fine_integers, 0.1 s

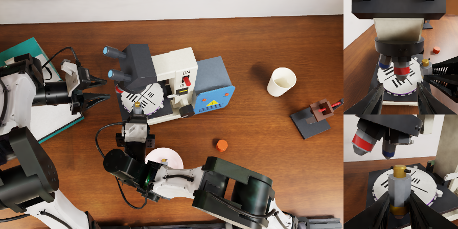R 324 120 140, 99 -5 -12, -6 -100 -7, 24. L 372 204 204, 23 -91 -35, -97 -24 0, 42. Camera 24 44 888, 37 -3 -93, -4 -100 1
32402,11995,14029,-23424,1396,-20721,2378,37220,20372,20423,16819,-13076,11592,4196

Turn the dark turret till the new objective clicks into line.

32399,11989,14038,-23423,1397,-20720,1364,37151,20228,20448,16856,-12992,11581,4252
